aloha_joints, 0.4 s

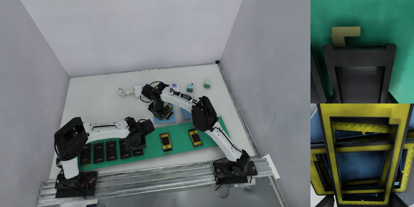R joints 47 146 131 -74 0 91, 337 -34 43, 1 1 -100, -68 -73 -2, 67. L joints -64 110 71 -52 0 -72, 146 97 44, -1 2 -100, 12 -99 -2, 56. Camera -180 -6 967, 55 -1 -84, -6 -100 -3
[-1.120, 1.920, 1.246, -0.912, 0.007, -1.252, 0.60, 0.828, 2.554, 2.285, -1.285, 0.003, 1.580, 0.72]

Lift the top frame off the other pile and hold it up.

[-1.122, 1.932, 1.245, -0.888, 0.006, -1.253, 0.43, 0.825, 2.548, 2.285, -1.285, 0.001, 1.580, 0.71]
